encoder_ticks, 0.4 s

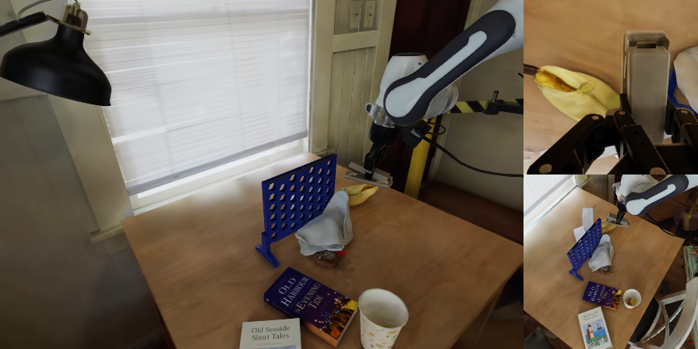R joints -45 15 12 -125 -1 148 -19, 507 -318 169, 14 -4 -99, 22 98 -1, 31. Camera 444 526 605, 41 -78 -47, -90 -43 -6
1534,2215,2190,629,2033,3734,1830,31

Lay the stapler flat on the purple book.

1570,2072,2224,457,2069,3782,1898,13
